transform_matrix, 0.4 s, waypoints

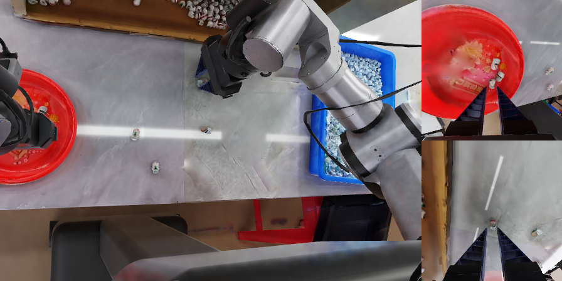R 364 -81 19, 0 0 -100, -94 -34 0, 25. L 220 246 24, 2 -25 -97, 5 -97 25, 26. Camera 155 200 715, 10 -40 -91, -1 -92 40
right matrix: 0.343 -0.939 -0.001 0.364 -0.939 -0.343 -0.002 -0.081 0.002 0.001 -1.000 0.019; gripper: 0.025
left matrix: 0.999 0.046 0.016 0.220 0.048 -0.966 -0.253 0.246 0.003 0.254 -0.967 0.024; gripper: 0.026

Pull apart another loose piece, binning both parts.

right matrix: 0.342 -0.940 -0.002 0.363 -0.940 -0.342 -0.002 -0.082 0.001 0.003 -1.000 0.013; gripper: 0.000
